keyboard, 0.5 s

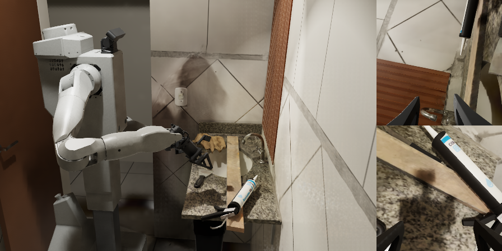R 84 723 1451, 69 73 1, 29 -27 -92, 78. L 14 771 1779, 71 -15 -69, 0 98 -22, 37. Camera 881, 0 34 94, 100 0 0

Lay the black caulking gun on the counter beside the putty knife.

R> d44 f5 s21 k7 q14 j1 L> d19 r5 s32 i7 e5 l7
